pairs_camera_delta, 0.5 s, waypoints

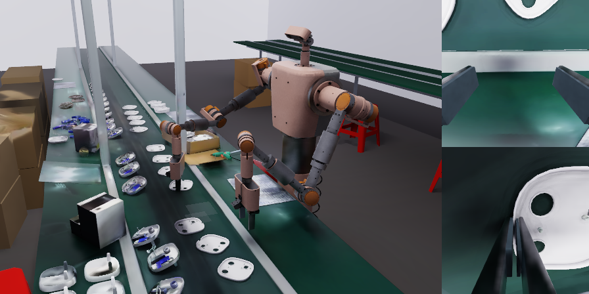R -201 195 1944, 0 94 34, 10 -34 93, 2. L 95 268 1499, 2 94 34, -33 -32 89, 78. Camera 843, 0 -94 -34

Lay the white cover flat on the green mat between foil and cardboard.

R: position x=+3 y=-43 z=-16 rotation rx=-0.1 ry=+0.0 rz=+0.0 grip=-2 | L: position x=+2 y=+1 z=-1 rotation rx=+0.0 ry=+0.0 rz=-0.1
